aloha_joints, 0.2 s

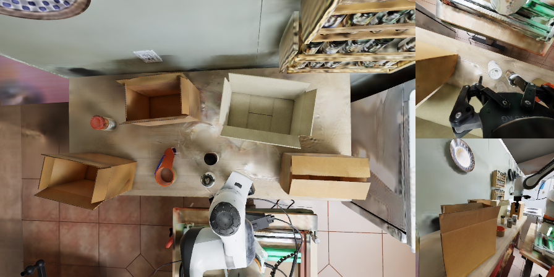R joints 8 -42 1 -174 0 133 -11, 276 39 159, 0 0 -100, -32 95 0, 88. Camera 449 -2 1062, 1 14 -99, 0 -99 -14
[0.133, -0.733, 0.010, -3.041, 0.004, 2.322, -0.197, 1.00]

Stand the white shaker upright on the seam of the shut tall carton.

[0.136, -0.717, 0.009, -3.027, 0.006, 2.320, -0.199, 1.00]
